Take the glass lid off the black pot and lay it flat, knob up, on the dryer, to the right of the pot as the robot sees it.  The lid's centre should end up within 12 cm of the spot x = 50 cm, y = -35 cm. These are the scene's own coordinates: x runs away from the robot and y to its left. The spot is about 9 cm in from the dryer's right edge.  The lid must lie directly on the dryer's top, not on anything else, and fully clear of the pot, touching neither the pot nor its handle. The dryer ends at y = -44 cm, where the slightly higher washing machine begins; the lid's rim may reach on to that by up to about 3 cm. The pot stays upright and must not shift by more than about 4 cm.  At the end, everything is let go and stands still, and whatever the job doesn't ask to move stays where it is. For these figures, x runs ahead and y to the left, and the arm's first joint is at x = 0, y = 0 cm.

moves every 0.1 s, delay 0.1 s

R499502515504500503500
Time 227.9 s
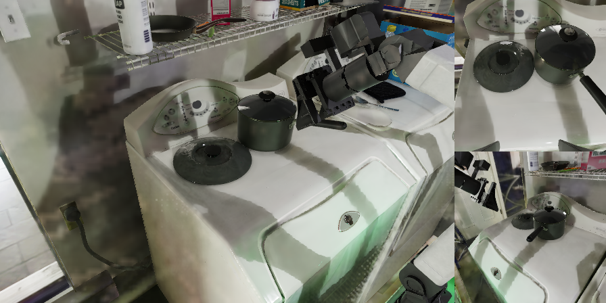C535 R548589405456568559579499561074

R498503530508501506500
R496507550514501510500
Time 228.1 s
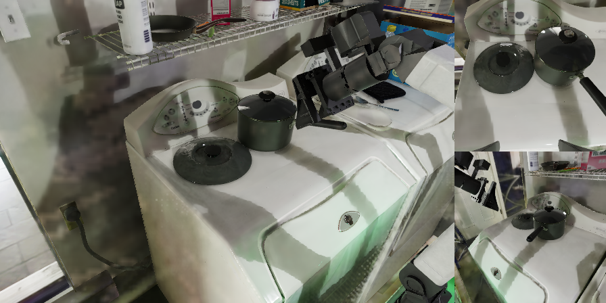C535 R547588406455566560579499561074

R495512563518501512500
R490511574522500515500
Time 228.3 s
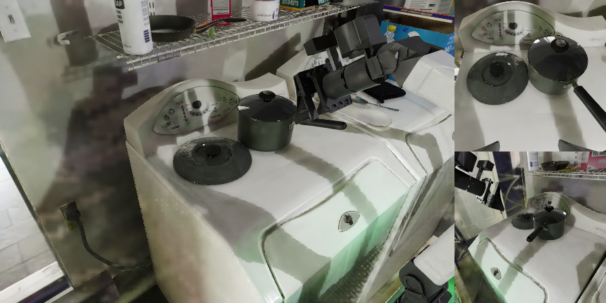C535 R548590414454560565581499558074

R485505581526499517500
R479502584528499519500
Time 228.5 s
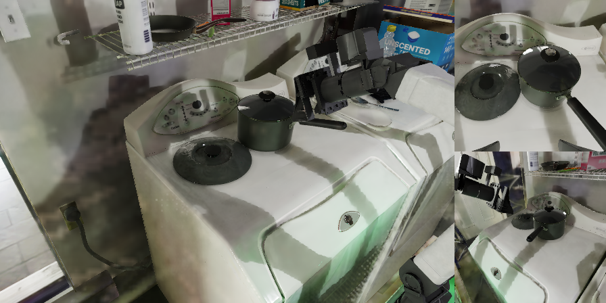C535 R548593424452551571583499556074

R477503584528498519500
R477503573525498516500
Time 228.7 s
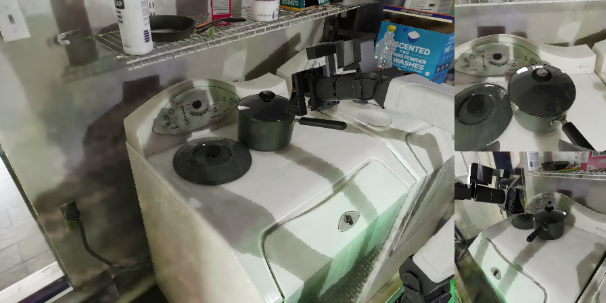C535 R546595437449538577583499555074

R478500564523498515500
R479497548516499511500
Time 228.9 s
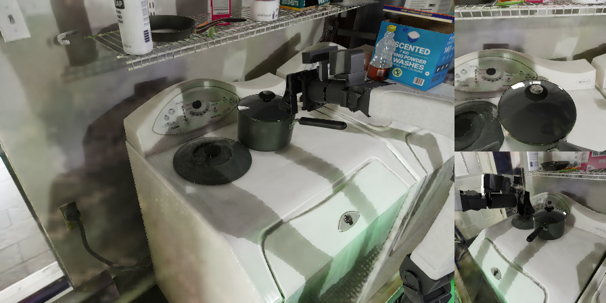C535 R543597449447526581583499555074

R481497536511498508500
R487498522505499505500
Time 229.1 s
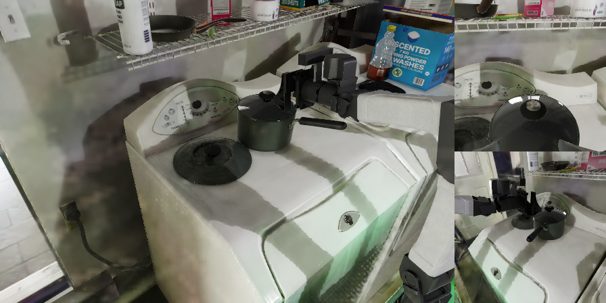C535 R540598456446517582583499555074

R492495512504499504500
R495495505502499503500
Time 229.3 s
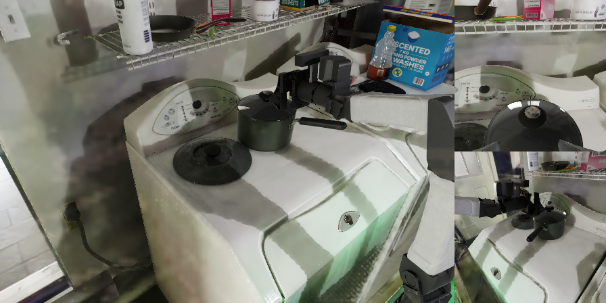C535 R539598460445514583583499555074

R497499503
R497503502
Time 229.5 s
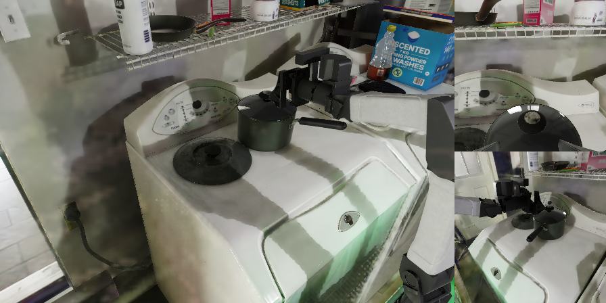C535 R538597460445512583583499555074

R497503502
R497504502
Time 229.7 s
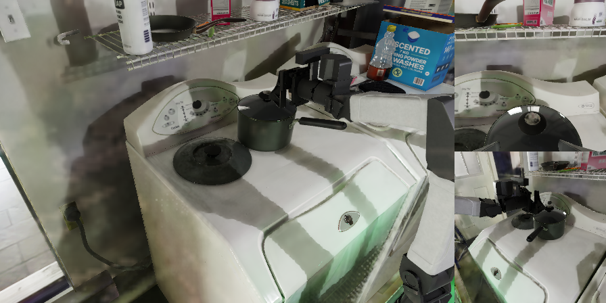C535 R538596460445511583583499555074

R498505501
R498505501
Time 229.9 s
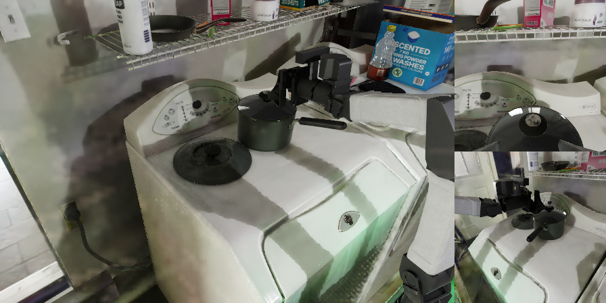C535 R538596460445511583583500556074

R499505500
R500503500
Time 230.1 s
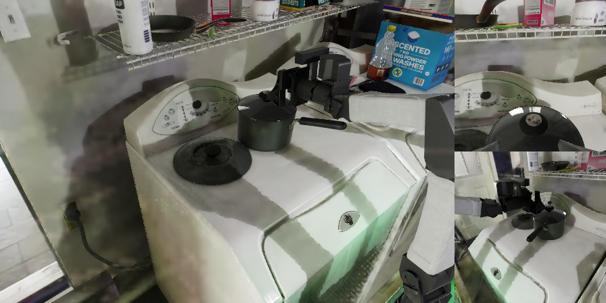C535 R538597461444511582583500556074

hold
hold
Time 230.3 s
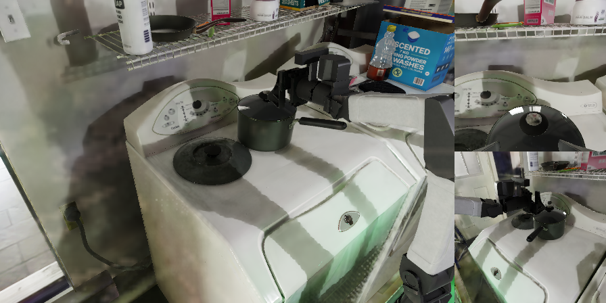C535 R537597461444511582583500556074

hold
R495501509
R491501518
R486503527
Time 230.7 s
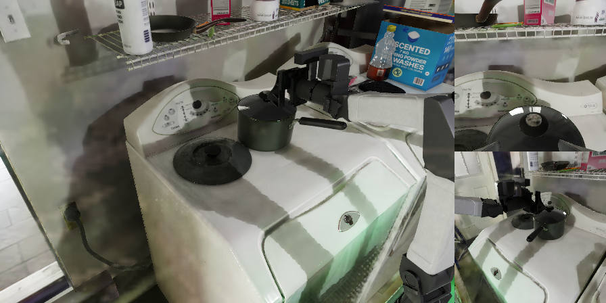C535 R537597462444511582583500556074

R485507530
R485512529
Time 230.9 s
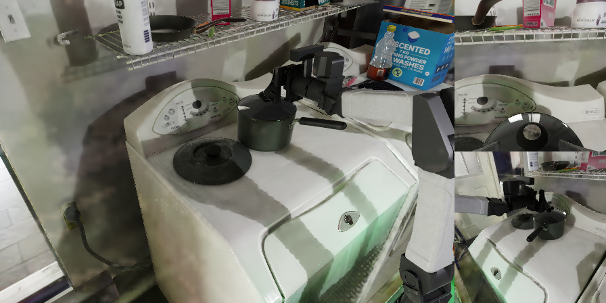C535 R535596466444510583583500556074

R485516527
R488521519497501498500
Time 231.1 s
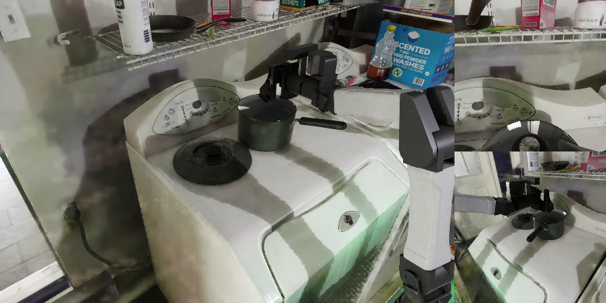C535 R533597472444509583583500556074

R490524514497501498500
R494522507497501499500
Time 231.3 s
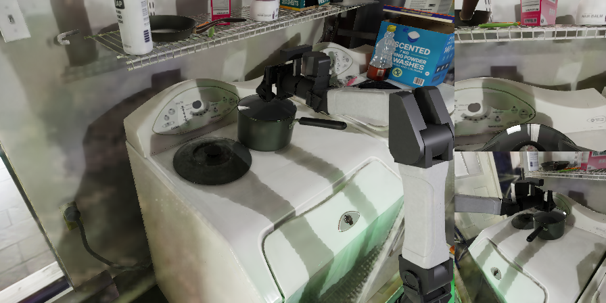C535 R530600476444510582583500556074

R497517505
R499508503
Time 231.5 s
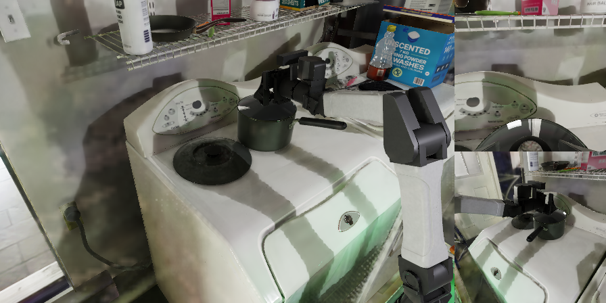C535 R529605477444512582582500557074

R499501502
hold
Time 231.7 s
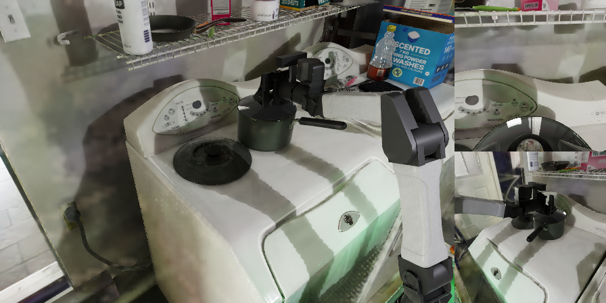C535 R529605477444512582582501557074

R500502501
R500503501
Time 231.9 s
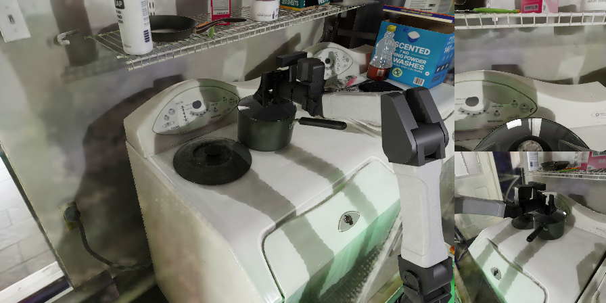C535 R529605478444512582582501557074

R500503501
R500503500
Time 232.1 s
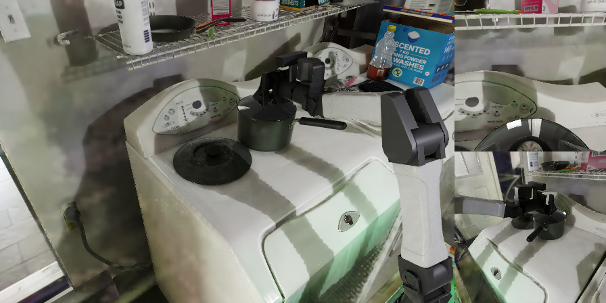C535 R529605478444511582582501557074

R500504500
R500504500
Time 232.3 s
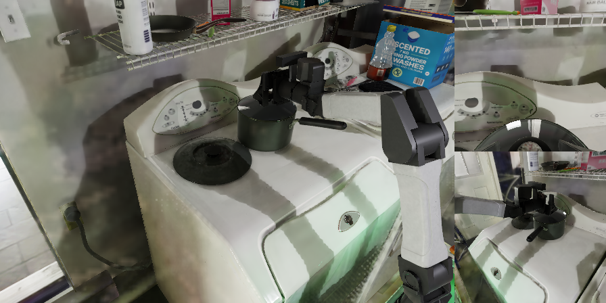C535 R529605478444511582583500556074

R500504500
R501504500
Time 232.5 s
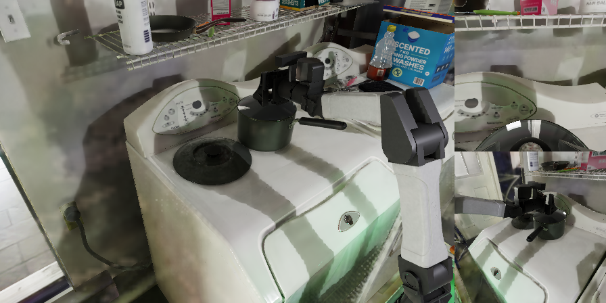C535 R528605478444511582583500556074

R501504499
R501503499
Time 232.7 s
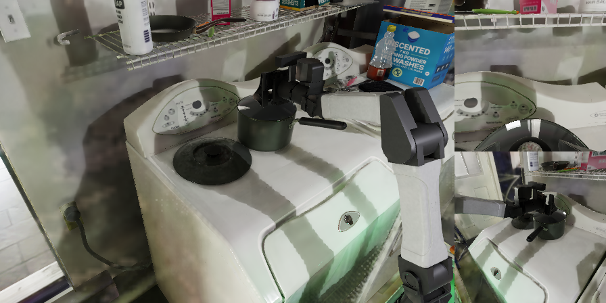C535 R529605478445511583583500556074

R500503499
R500503499
R501503499
R500502499
hold
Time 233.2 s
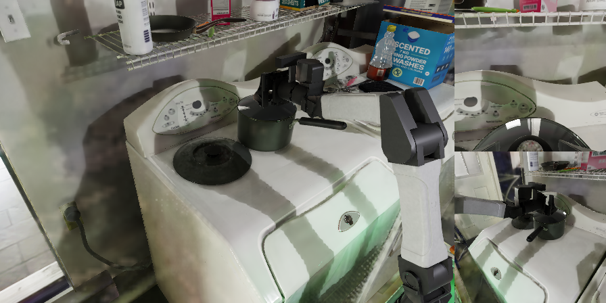C535 R529606478445512583583500556074

hold
hold
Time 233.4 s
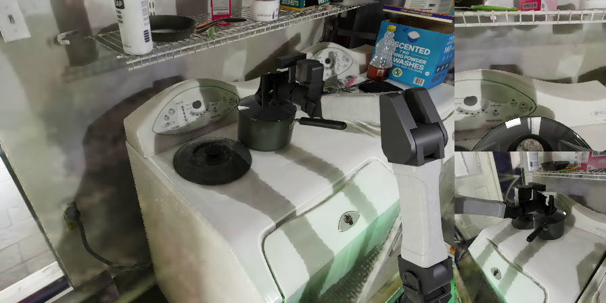C535 R529606478445512583583500556074

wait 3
R500498500500500500460
R500498500501500500460
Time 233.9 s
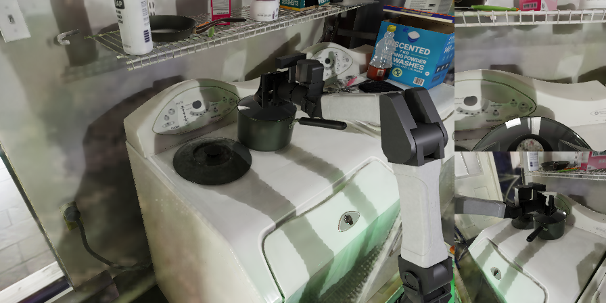C535 R529606478445512583583500556074

R500499500500500500460
R500499500500500500460
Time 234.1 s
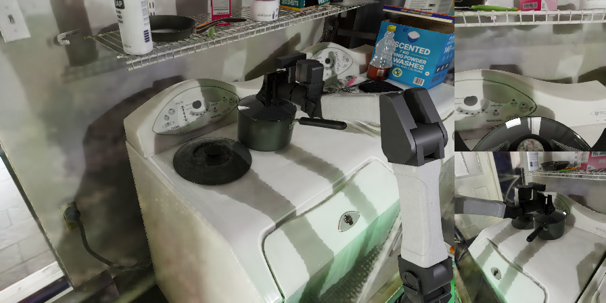C535 R529606478445512583583500556051

R500498500500500500460
R501499500500500500460
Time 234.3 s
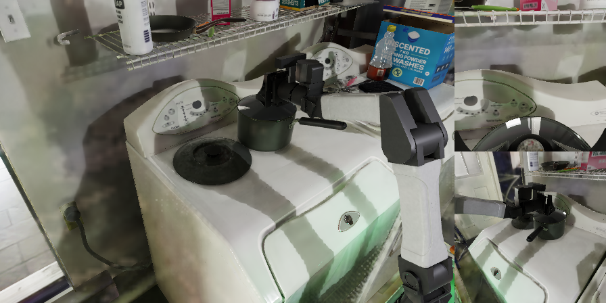C535 R529606478445512583583500556051

R501489500
R500479500
R500467500
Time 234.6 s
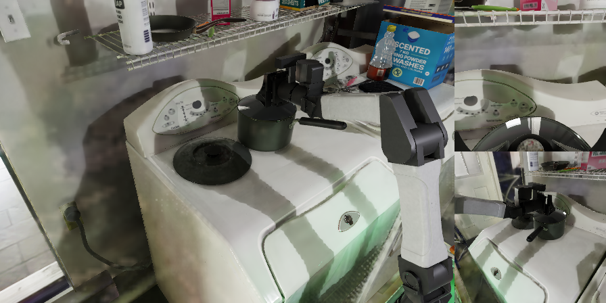C535 R529606478445512582583500556051

R500455500
R500449501503500501490
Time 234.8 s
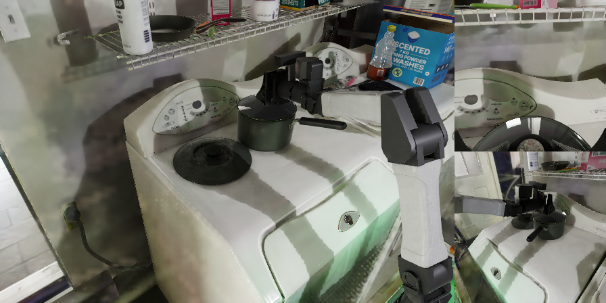C535 R529605477445516582583501556051

R500445502506500502490
R500451502507500503490
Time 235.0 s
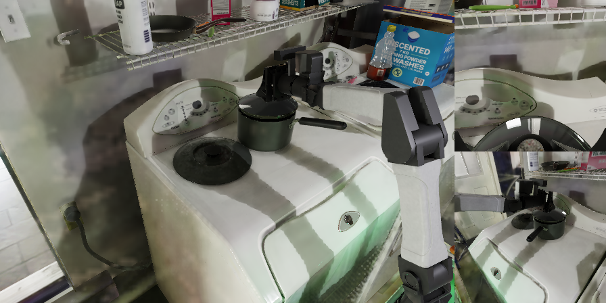C535 R529602477445519582583502556051

R500461502507500503490
R500468502507500503490
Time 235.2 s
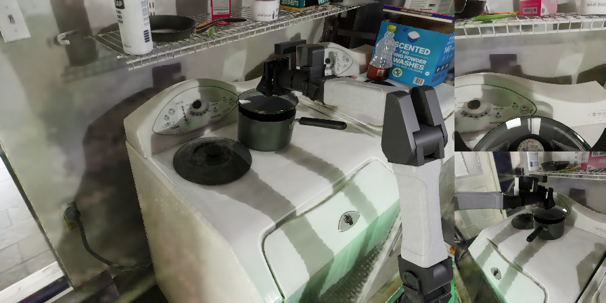C535 R529599477445518582583502556051

R500469502507500503490
R499466503509500503490
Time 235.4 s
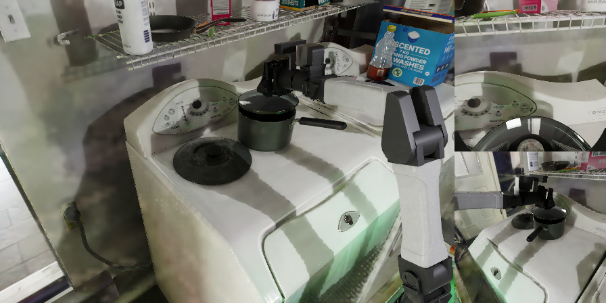C535 R529600477445520581583502556051

R499465503509500504490
R499465503509500504490
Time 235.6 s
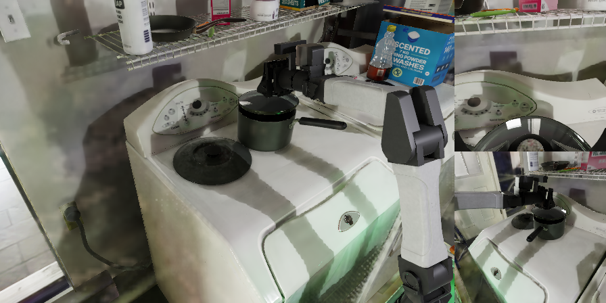C535 R529599477445520581583502556051

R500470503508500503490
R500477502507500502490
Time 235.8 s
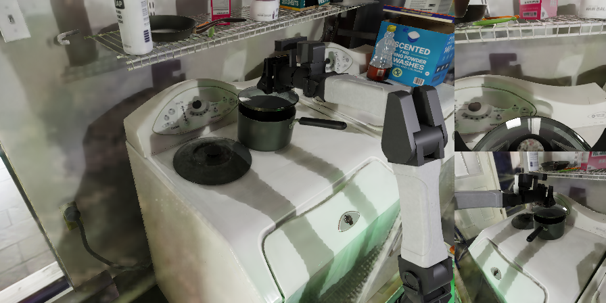C535 R529596477445517582583501556051

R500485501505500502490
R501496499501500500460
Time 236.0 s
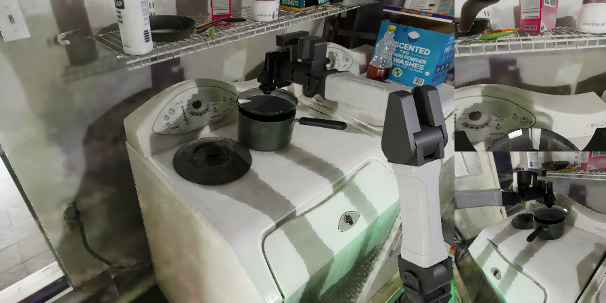C535 R528590479445510583583500556034

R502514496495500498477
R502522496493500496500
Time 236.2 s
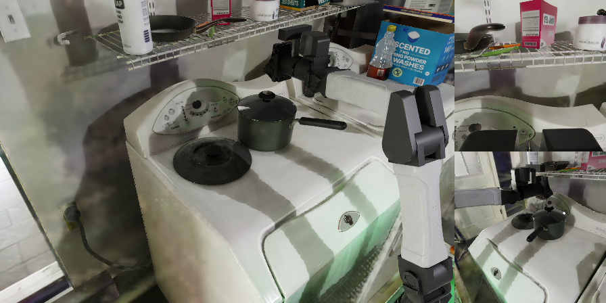C535 R528586479445505583583499556001

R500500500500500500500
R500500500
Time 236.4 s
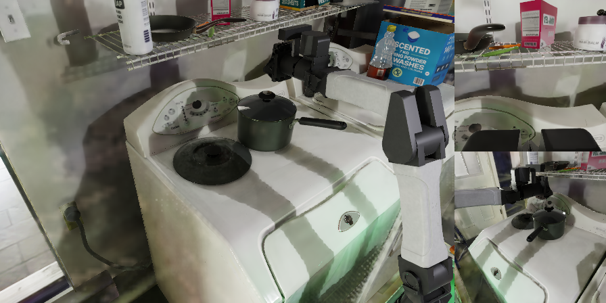C535 R528586479445505583583499556000

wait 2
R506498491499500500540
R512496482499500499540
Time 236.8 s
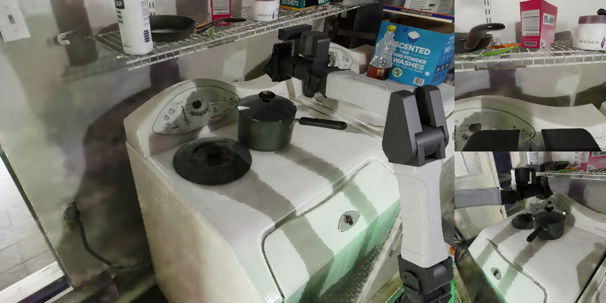C535 R528586479445505583583499556004

R520501468498500499540
R525505459497500498540
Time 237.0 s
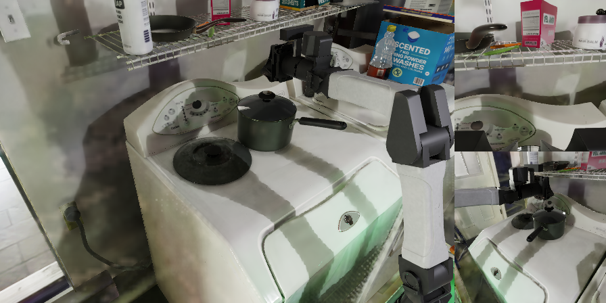C535 R529585476445506583583499556038

R524517462497500498527
R522527470497500498517
